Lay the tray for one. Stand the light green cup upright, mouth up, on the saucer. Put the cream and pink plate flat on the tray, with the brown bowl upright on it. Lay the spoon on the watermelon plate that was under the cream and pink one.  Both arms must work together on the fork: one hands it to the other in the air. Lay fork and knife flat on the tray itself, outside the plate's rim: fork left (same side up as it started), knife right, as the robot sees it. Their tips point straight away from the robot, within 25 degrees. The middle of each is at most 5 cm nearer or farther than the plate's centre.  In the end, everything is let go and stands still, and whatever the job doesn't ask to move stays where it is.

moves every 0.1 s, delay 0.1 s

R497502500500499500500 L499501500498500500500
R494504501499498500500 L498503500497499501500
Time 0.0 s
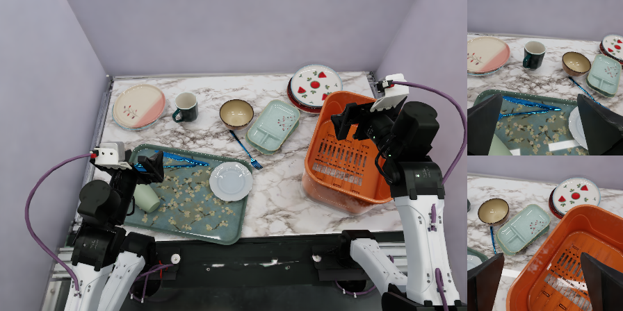C560 R575650367475524594597503525088 L444663346513501599597481487087

R485510502497494499500 L496508499491498502500
R476514503496490498500 L494510498487498503500
R463524504494486496490 L489514496480496505500
R454531506493483494490 L485515495476495506500
R443538507492479492485 L484522492469496507500
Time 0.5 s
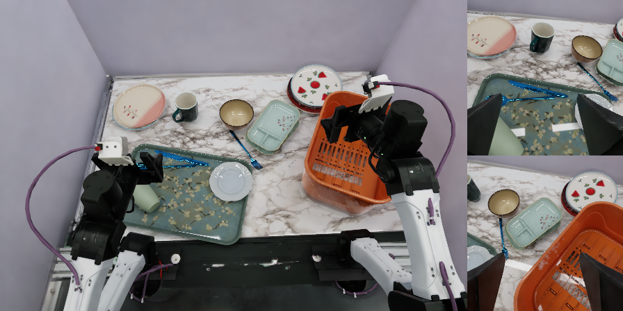C560 R566655367465530589593504535082 L441669347508518598598482495087

R439540509493477491491 L484530490463497508500
R435540511494477490486 L483536488458497507500
R433539512495477490491 L484539486455498506500
R431538512496478490486 L483539483455499504500
R431535513498479490491 L483536482456499503500
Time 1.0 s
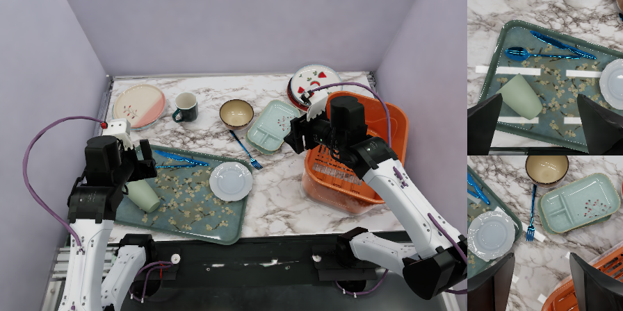C560 R540676369444550566577504563062 L433681347497563577599492511087

R430532514499480491486 L485530481460500501500
R428527516500480491492 L487525482464500500500
R426522518502481493488 L490516484472501499500
R425521518502482493493 L492511486477501498500
R425524517502482493491 L495504489484501498500
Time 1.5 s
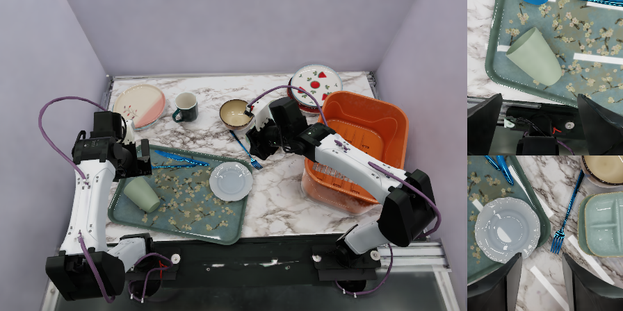C560 R514697370438567541558503582043 L427696344493593535598501517087

R425527515501483492495 L497499492490501498500
R426529514500483491495 L500494494495502499500
R429531511499484490500 L501492495
R437531508498485490500 L501491497
R446531505498487490500 L501492497
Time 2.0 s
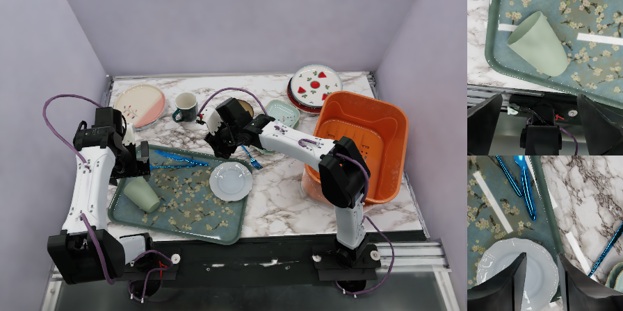C560 R481714376440576523538501593035 L426698342494597523598502518087

R459527502498489491500 L501492498
R468522500498491492500 L501492498
R480515498499493494500 L501492498
R487509497499495495500 L501492498
R494503496500496497500 L501492498
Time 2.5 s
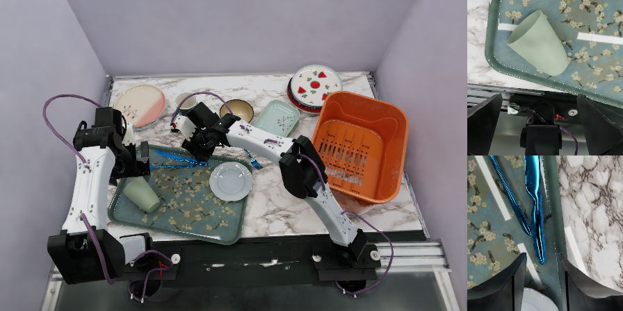C560 R469725378444582516530502596035 L426698341494597523598502517087

R496498498501497499500 L501493499
R497496498501497500500 L501495499
R497495498 L501498499
R497495498
R497495498
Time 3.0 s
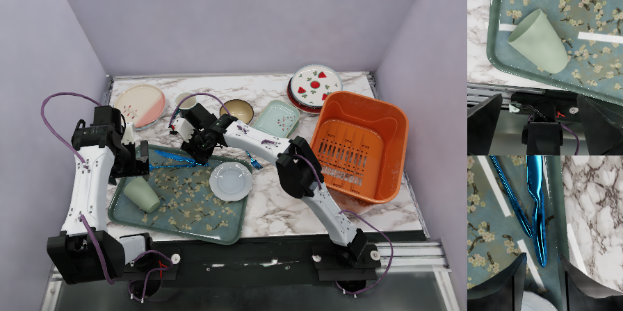C560 R468727378446583514528502596035 L426696341494597523599502516087

R497495498
R497495498
R497495498
R496495498
R496495498
R496495499
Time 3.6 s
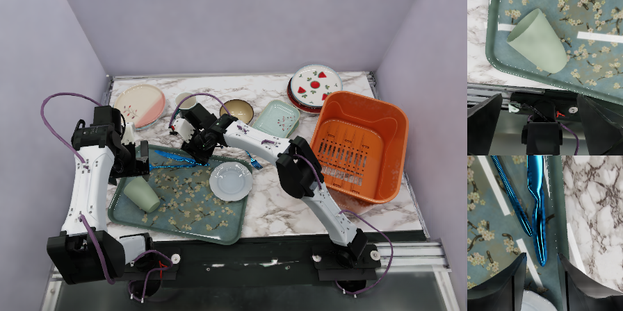C560 R469727377446583514527501596035 L426696341495597523599501516087

R496495499
R496495499
R496495499
R496495498
R496496498
R497498498
R498499499
R499499499
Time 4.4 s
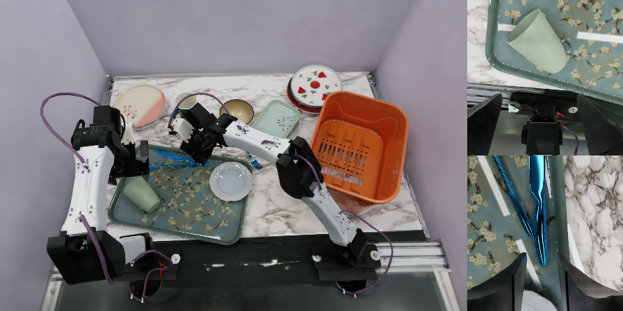C560 R468726377445583514526501596035 L426696341495597524599501516087

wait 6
R499501499
R500503499
R500510499
R501516498500499500500
R502523498
R502526498
R500523500
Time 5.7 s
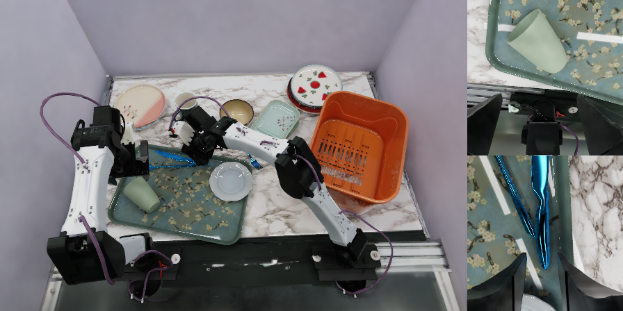C560 R468730376446583513526502597035 L426696341495597524599501516087

R499520501
R501520501
R503523501
R505523500
R506523500
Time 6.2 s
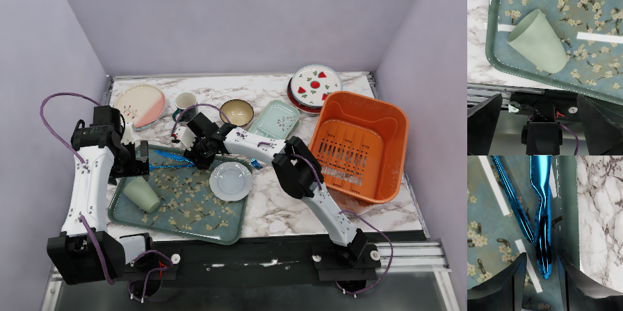C560 R468735376445582513525501597035 L426696341495597524599501516087

R500500500500500500500
hold
R499496500
R499496500
R499498500
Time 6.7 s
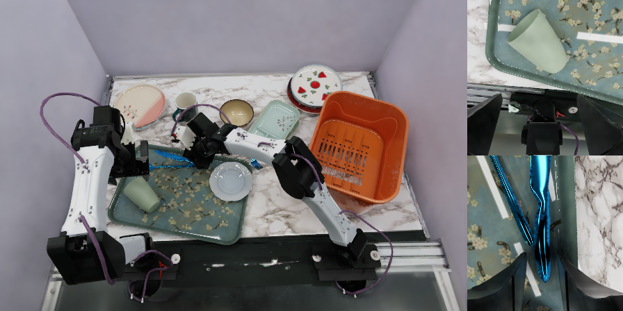C560 R468734376443581514525500597035 L426696341495597524599501516087

hold
R502503499
R501503500
R501503500
R501502500
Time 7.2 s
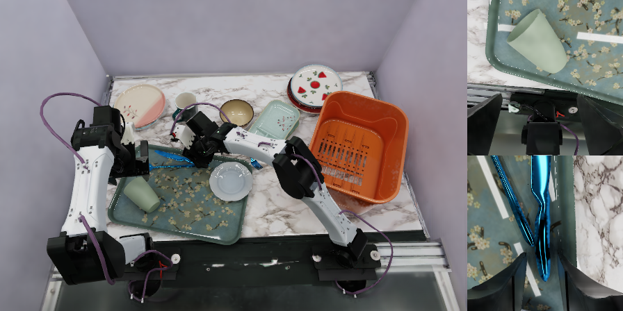C560 R467734376443581514525501597035 L426696341495597524599501516087

R500502500
R500502500
R500502500
R500502501
R500502500
R500502500
R500502501
R506517499499500498500
R512532498
R512533498
R512529498
R511527498498501496466
R514528498497502494466
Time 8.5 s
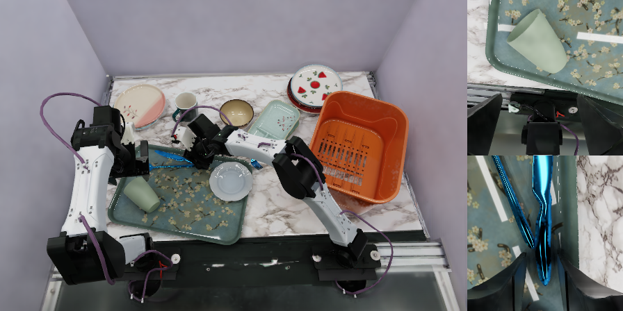C560 R467735376441579514523500597029 L426696341495597524599501516087

R516528497497502493478
R516528497496502493486
R516528497496502493486
R516528497496502493486
R516527497496502493490
R516525497496502493490
R514519496496502493490
R513515496496502493490
R512506496496502493490
R512497497496502493490
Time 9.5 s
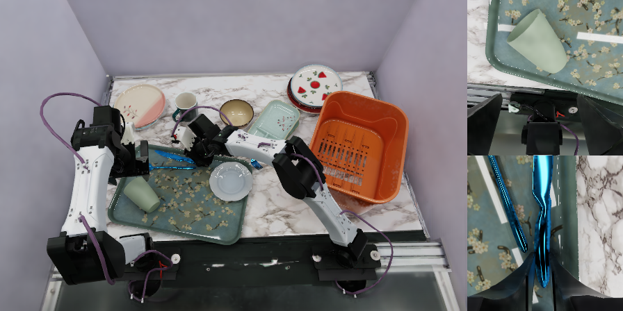C560 R467735376440579515523500597016 L426696341495597524599501516087

R511486497496503493490
R509475498497504494490
R507467495497508494490
R504462491497513495490
R504462481496520495490
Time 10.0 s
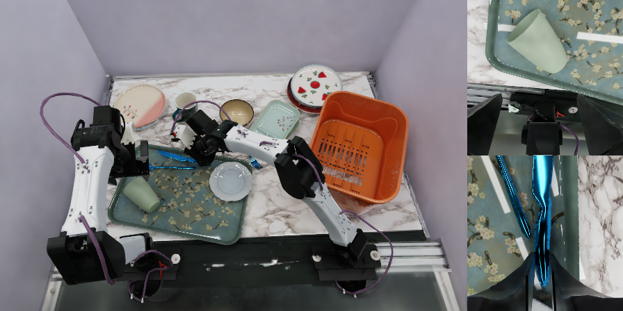C560 R469731375447584512525502597016 L426696341495597524599501516087

R505462471494526494490
R508462461494535494490
R510455457496542494490
R514456452499549496490
R518462449502553497490
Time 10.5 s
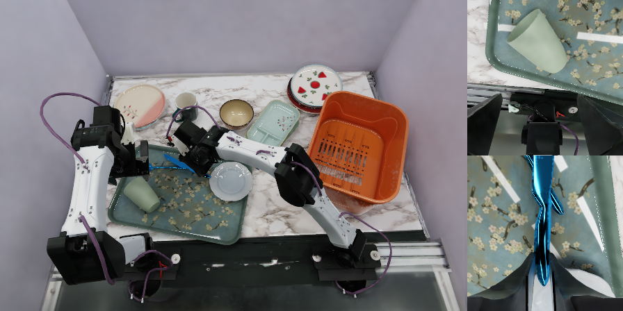C560 R471726358464591519555505583016 L426696341495597524599501516087

R521474448506555499490
R520482450510556501490
R518489458513552504490
R516492465516549507490
R514493477517542509490
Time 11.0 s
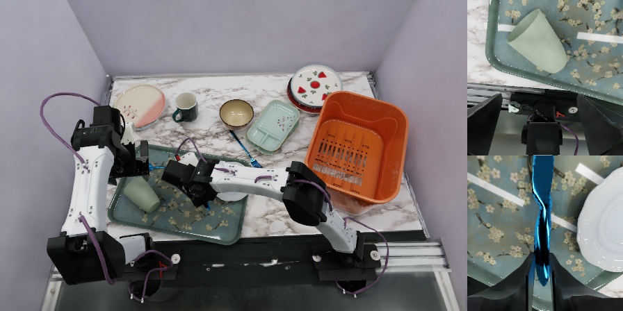C560 R476726335484592535587496550016 L426696341495597524599501516087

R513492485517536510490
R509489496515528510490
R506485504514521509490
R503481510512515509490
R502480512510511507490
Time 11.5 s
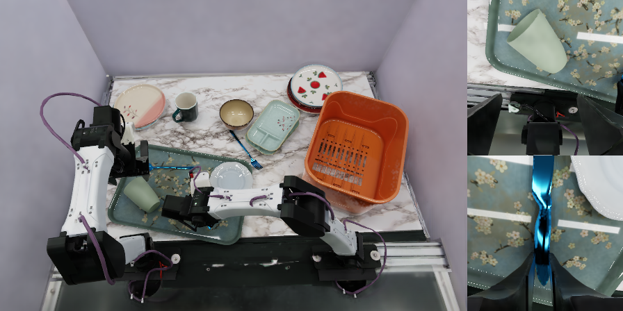C560 R480732325495587549598495520016 L426696341495597524599501516087

R501479512509508506490
R500477511508506506490
R500477511508505506490
R500477510508504505490
R500477510508504505490
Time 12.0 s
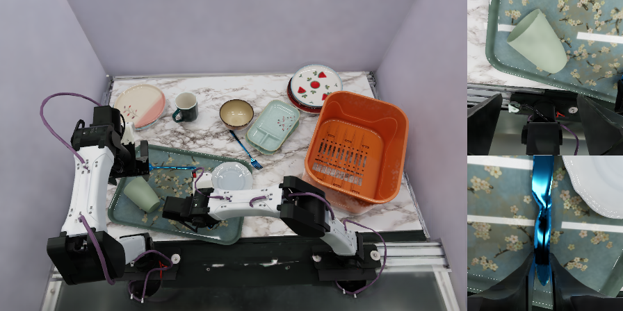C560 R480732326495586550599496517016 L426696341495597524599501516087

R501477510508504505490
R501477510508504505490
R501477510508504505490
R501477510507504505490
R501477510507504505490
R500479509507504504490
R501483508506503503490
R501486508506503502490
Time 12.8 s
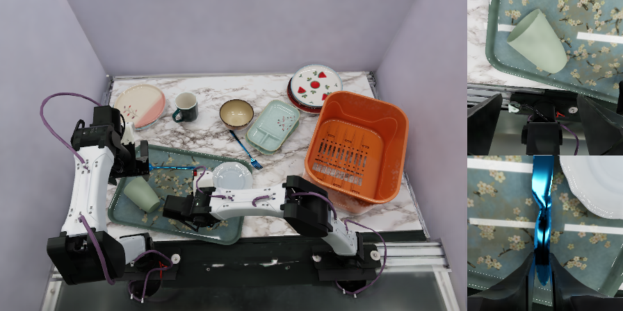C560 R480730327494585552599498515016 L426696341495597524599501516087

R501487507505502502490
R501487507505502502490
R501487507505502502490
R501487507505502502490
R501487507505502502490
R501487506505502502490
R501489505504502502490
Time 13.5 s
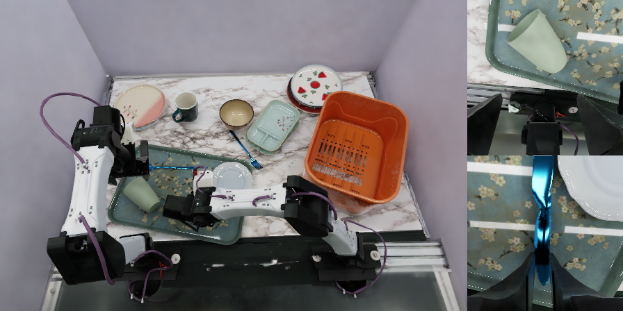C560 R480729328494584554599498515016 L426696341495597524599501516087

R501493503502502501490
R501498501
hold
hold
hold
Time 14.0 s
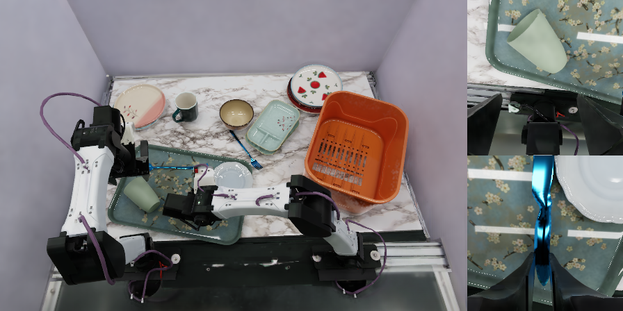C560 R479726328493583556599500513016 L426696341495597524599501516087

R502503500 L500501500499498499500
R501504500500499499490 L500502500499497499500
R501509500 L500505499495493496500
R501514500500498499490 L501508499492489494500
R501520500500497499490 L502513499487482491500
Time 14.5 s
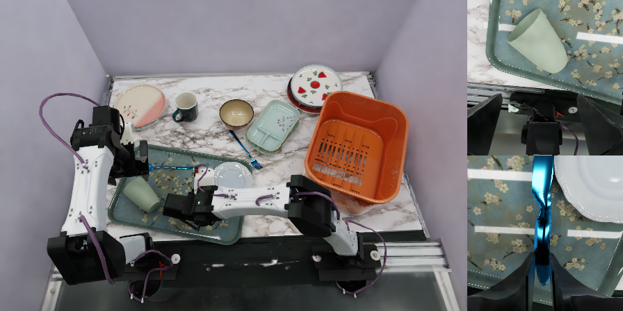C560 R480727328493583556599499513016 L426696341495597523598501518087

R500522501501497500490 L504518498483477489500
R498522501501497500490 L506521497479471486500
R497521501500497500490 L507523496476466485500
R498521500499497499490 L508523496477466485500
R500524498498497498490 L510522495478467487500
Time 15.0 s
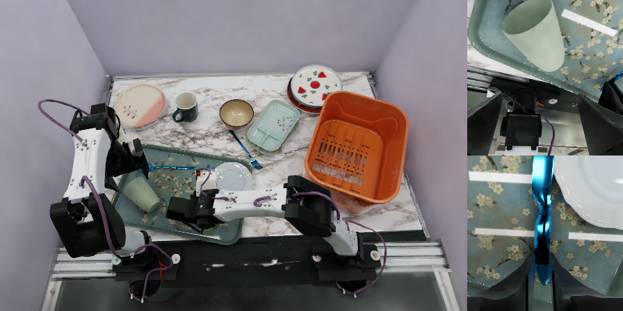C560 R480731329491581557599501513016 L424704342504600499587497549087

R501526498498497497490 L511519495481472489500
R503527497498497496490 L511516495483476490500
R502525498498497496490 L509513495487482492500
R501524498498497496490 L509511494490486494500
R501522498498497496518 L508508494492491496500
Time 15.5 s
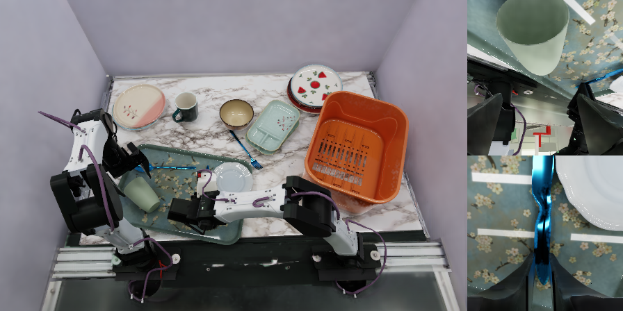C560 R480734329490581558599502513016 L425710342514598486573499568087

R502521498498497496518 L508507493493494496500
R503519497498497496516 L507507493494496496500
R504518497497497495500 L507507492494496496500
R504513496497497495500 L507506492494497496500
R504507496497497495500 L507506492494497497500
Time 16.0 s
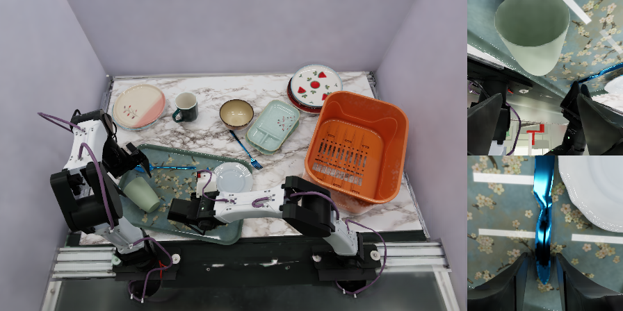C560 R479734329490581558599503513032 L425711343515598486570499571087

R505499495497497495500 L507506492494497497500
R504491494497497495500 L507506492494497497500
R505479496497496497500 L506506492494497497500
R506468498497495499500 L506506492495497497500
R515459505496491501500 L506506492495498497500
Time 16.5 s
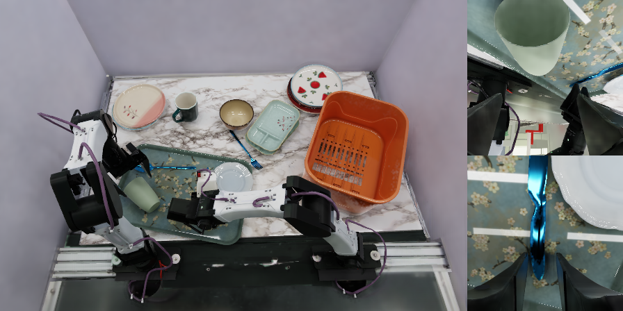C560 R481732329492582557599500514032 L426711343516598485570500572087

R521453512496488503500 L506505493495498497500
R533451522496484504500 L505504494496498497500
R542455533496481503500 L505504494496498497500
R547457541499476504500 L505504494496498497500
R546457543502471505500 L505504494496498497500
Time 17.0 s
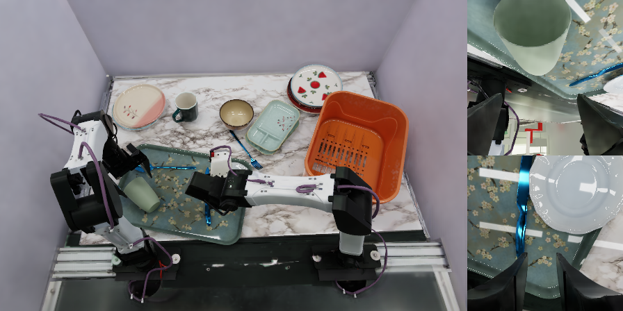C560 R493711337481581556597506524032 L426711342516597485569500572087

R545456543508468506500 L505504494496498498500
R542453544513466506500 L504503494496499498500
R534457540517467506500 L503503495497499498500
R528461538519468504500 L503503495497499498500
R518470530519471503500 L503503495497499498500
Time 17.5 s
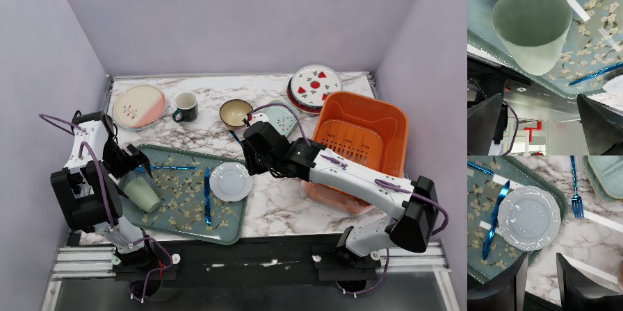C560 R516690355462571559588509546032 L426711342517597484569500573087

R510476526517474501500 L503503495497499498500
R501485518513478501500 L503503495497499499500
R495490513510482501500 L503503495497499499500
R491496508507486502500 L502502495497499499500
R489500505504489502500 L502501496
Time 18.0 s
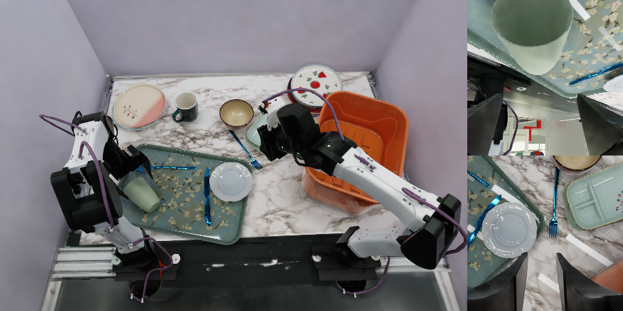C560 R523682363450562561578501562032 L427712342518597483568500573087

R489500505503491502500 L502501497
R489500505502493503500 L502501496
R490500505502494503500 L502501497
R490500506502494503500 L502501497
R490500505502494503500 L502501497
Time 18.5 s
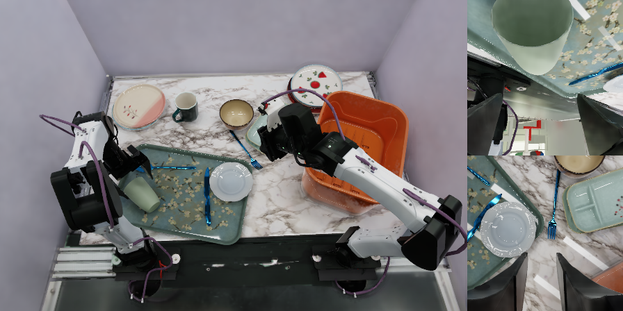C560 R523682363449561561576499565032 L427712342518597483568500573087

R490501505502494503500 L502501497
R490501505501494503500 L502501497
R490501505501495503500 L502501497
R490500505501495503500 L502500497
R491500505501495503500 L501500497
R490500505501494503500 L501499497
R490500505501494503500 L501499498
R490501505501495503500 L501499498
R491500505501495503500 L501499498
R491500505501495503500 L501499498
R490501505501495503500 L501499498
R490501505501495503500 L501499498
R490500505501495503500 L501499498
R490500505501494503500 L501499498
R490500505501494503500
